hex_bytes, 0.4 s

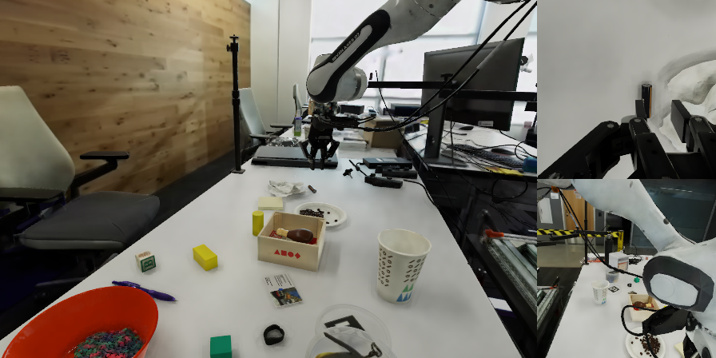R 168 283 936, -2 100 1, -97 -2 -23, 30. Camera 384, 0 33 94, 100 -1 0

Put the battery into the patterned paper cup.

7757F38B98067F7827A86
